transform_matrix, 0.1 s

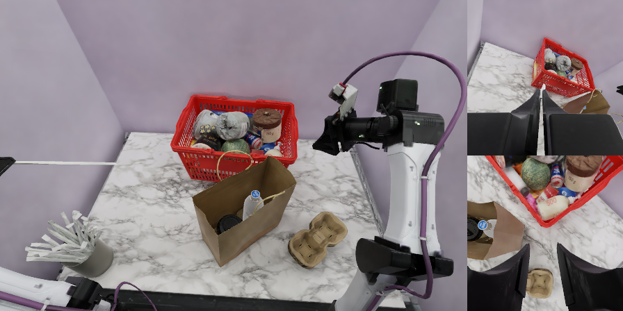R 412 -245 376, 56 62 -54, 74 -68 -1, 40. L 191 400 514, 99 -10 -6, -5 -85 53, 3. Camera -42 -24 833, 64 3 -76, 5 -100 1
right matrix: 0.372 0.737 0.565 0.412 0.391 -0.676 0.624 -0.245 0.842 -0.011 -0.540 0.376; gripper: 0.040
left matrix: 0.108 -0.052 0.993 0.191 0.519 -0.849 -0.101 0.400 0.848 0.526 -0.064 0.514; gripper: 0.003

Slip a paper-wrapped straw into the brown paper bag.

right matrix: 0.371 0.737 0.565 0.412 0.391 -0.676 0.624 -0.245 0.842 -0.010 -0.539 0.376
left matrix: 0.192 -0.239 0.952 0.206 0.438 -0.847 -0.301 0.361 0.878 0.475 -0.057 0.523; gripper: 0.000
